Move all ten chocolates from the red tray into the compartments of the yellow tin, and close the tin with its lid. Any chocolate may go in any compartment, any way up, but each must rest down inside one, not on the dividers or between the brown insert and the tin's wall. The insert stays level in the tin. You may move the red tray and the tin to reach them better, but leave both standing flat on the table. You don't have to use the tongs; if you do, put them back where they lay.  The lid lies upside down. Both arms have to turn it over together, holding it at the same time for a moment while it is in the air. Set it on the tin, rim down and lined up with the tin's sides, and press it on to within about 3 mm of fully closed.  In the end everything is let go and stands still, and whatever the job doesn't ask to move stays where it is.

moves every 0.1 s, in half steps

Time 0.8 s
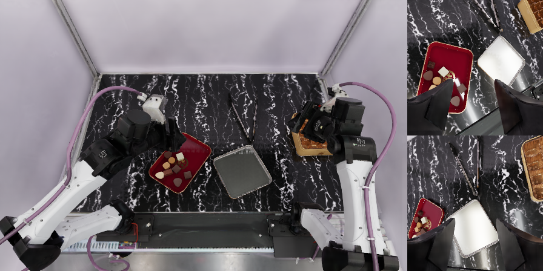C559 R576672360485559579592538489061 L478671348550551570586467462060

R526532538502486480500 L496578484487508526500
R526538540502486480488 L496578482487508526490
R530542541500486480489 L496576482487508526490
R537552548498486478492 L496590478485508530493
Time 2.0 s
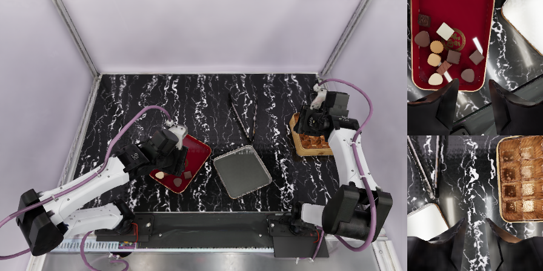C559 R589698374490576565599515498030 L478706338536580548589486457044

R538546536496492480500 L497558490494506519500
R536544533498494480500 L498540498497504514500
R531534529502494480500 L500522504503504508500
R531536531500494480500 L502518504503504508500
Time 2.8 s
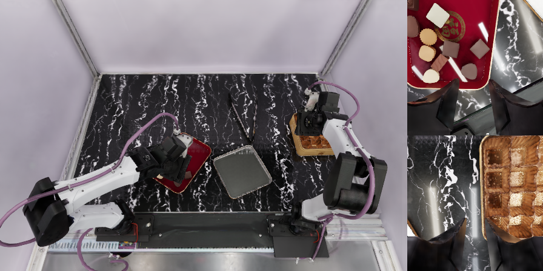C559 R595713380497582558600503502030 L477716335530586541589491455043

R514510517503496490500 L499504506505502506500
R514514515501496490500 L499500508506502503500
R513516513501496490500 L499500506506502503500
R511514513501496490500 L499500506506502503500
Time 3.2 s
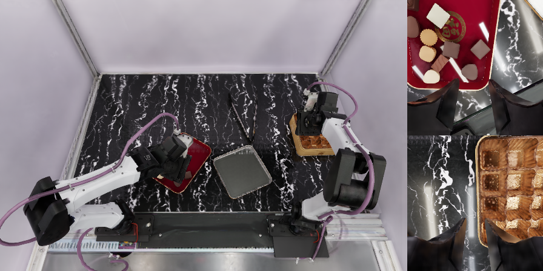C559 R596715381498582557600500503030 L477716336529586541589492454043

R511514511501498492500 L499502506
R509510511501498494500 L498502504
R509504509501498494500
R507500507503498494500
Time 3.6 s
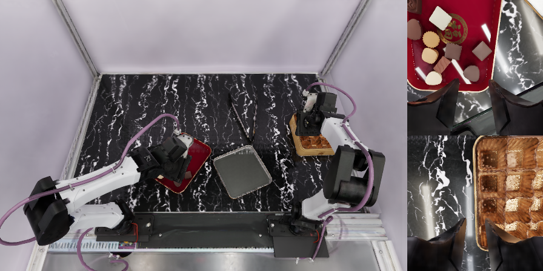C559 R597717382499583556600499503030 L477716336529586543588494454043

R505498508504498496500
R505498508504498496500
R505498506
R504498504
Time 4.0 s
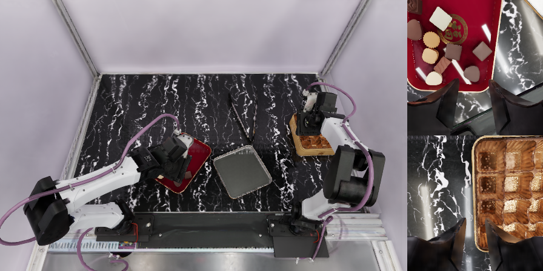C559 R598717382500582557600498503030 L477716336529586543588494454043

R504500502
R502500502
hold
hold
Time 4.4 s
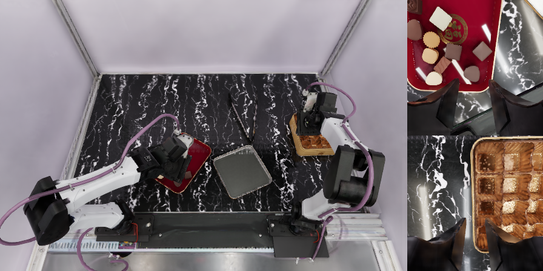C559 R598717383501582557600497504030 L477716336529586543588494454043

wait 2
R497504512
R495508527496498500500
R494522523492498501500
R494524521492498503500
R495520515492498503500
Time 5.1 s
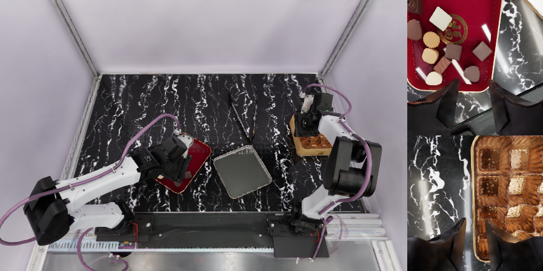C559 R598723383500586551600498504030 L477716336529586543588494454043

R495516515494498503500
R496516517494498503500
R496516517494498503500
R497508512
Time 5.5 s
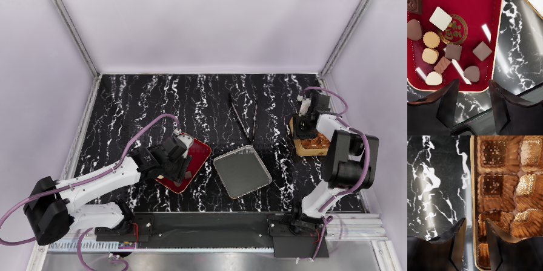C559 R598729382498589546600500504030 L477716336529586543588494454043

R497502506498500500500
R497492508
R497492508
R497492508
R497490508
R497490508502498502470
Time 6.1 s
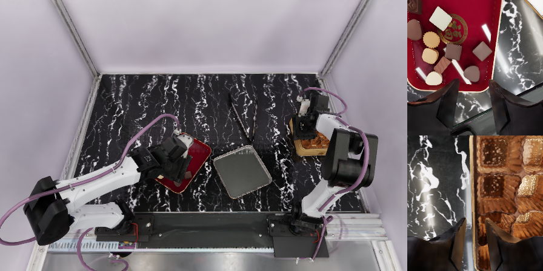C559 R598729382498589545600500504024 L477716336528586543588494454043

R497492508502498502470
R497492508502500502483
R495492507500500502495
R495494507500500502495
